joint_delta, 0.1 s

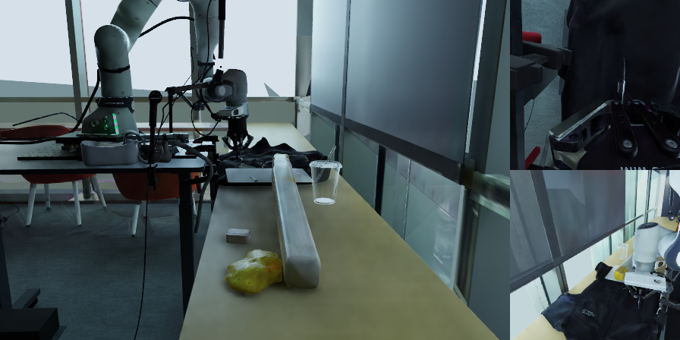R joints 9 36 1 -139 -16 176 103, 441 106 51, 2 0 -100, 97 23 2, 9. Camera 512 -1566 365, 0 98 -22, 100 0 0

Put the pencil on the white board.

R438455511485504483465492
